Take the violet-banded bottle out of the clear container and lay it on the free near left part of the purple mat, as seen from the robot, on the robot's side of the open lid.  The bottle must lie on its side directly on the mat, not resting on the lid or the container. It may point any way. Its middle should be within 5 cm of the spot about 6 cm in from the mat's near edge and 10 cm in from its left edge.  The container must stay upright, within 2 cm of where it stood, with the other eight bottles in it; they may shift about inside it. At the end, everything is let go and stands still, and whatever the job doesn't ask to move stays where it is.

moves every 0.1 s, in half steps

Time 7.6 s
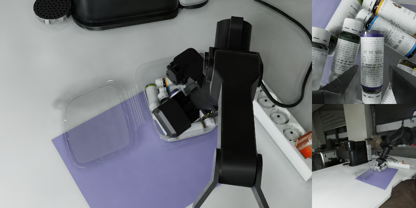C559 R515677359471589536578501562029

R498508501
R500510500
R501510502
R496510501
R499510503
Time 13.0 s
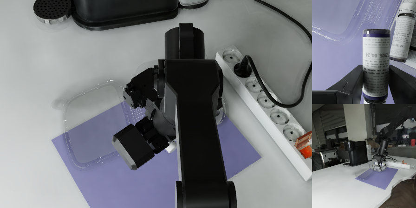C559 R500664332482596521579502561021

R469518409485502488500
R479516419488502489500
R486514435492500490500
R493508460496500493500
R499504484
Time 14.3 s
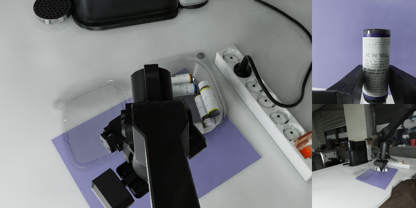C559 R496670316490599514580500560021

R500528500
R502524499
R500522500
R500520500
R500514500
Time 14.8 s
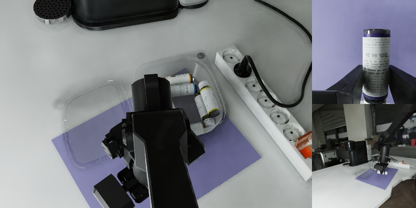C559 R496675316490599514580500560021

R502512499
R503512501
R499516498
R499514498
R502514499
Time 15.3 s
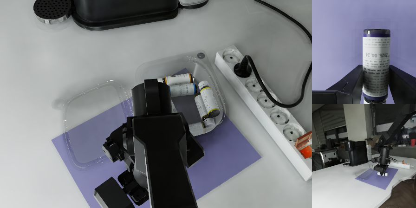C559 R496677316490599514580500560021

R502512499
R500512500
R500512500
R499512498
R499510498
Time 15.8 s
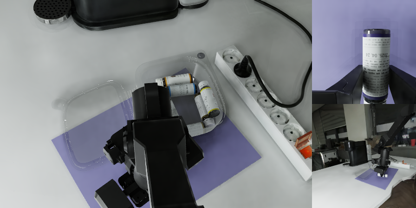C559 R496680316490599514580500560021

R502512499
R502512499
R502510499
R499510498
R499510498
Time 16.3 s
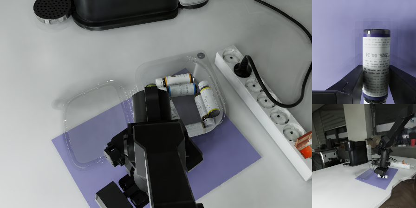C559 R496682316490599514580500560021

R500506500
R502504499
hold
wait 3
R500500500502502499532
R497500499500502500532
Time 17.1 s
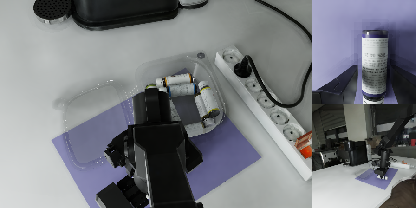C559 R496683316490598514580500560041

R499498498500500500521
hold
R501488497
R501476497
R499468498503500501500
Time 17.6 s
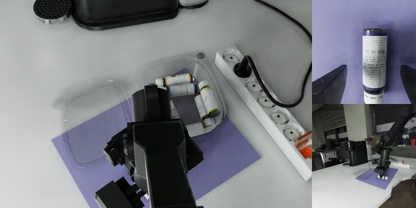C559 R496680316490598514580500560051

R499474498
R499474498506500500500
R500472494506500500500
R502470493509500501500
R502470493509500501500
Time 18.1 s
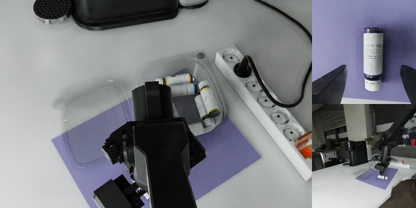C559 R496673315489597520580497560051

R499472492509500501500
R501472491507500502500
R502472489507500502500
R500470487507500502500
R502474487506500500500
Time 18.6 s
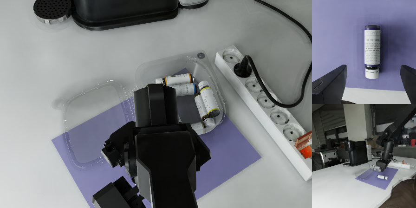C559 R497666313488596526580494559051

R501478491
R500490494
R499496498
hold
hold
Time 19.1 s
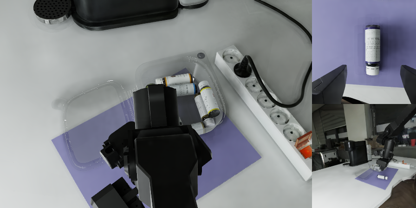C559 R496664312488596527580493559051

hold
hold
hold
hold
hold
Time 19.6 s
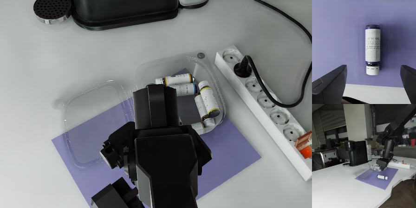C559 R496664312488596527580493560051

hold
hold
hold
hold
hold
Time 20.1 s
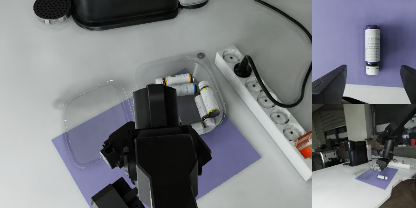C559 R496664312488596527580493559051

done
